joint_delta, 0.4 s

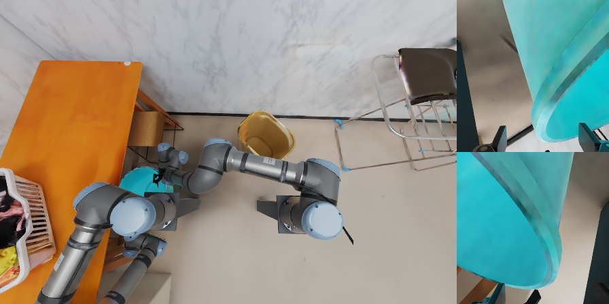R joints -15 -192 -36 -48 139 52, 133 448 348, -74 13 -66, 17 -91 -37, 87. L joints -288 -181 -125 -13 84 24, -4 475 335, 74 -13 -65, 47 80 37, 75. Camera 67 1 1514, 27 0 -96, 2 -100 0

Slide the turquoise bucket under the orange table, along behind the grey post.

R492512489491499490501 L494477505519495496501
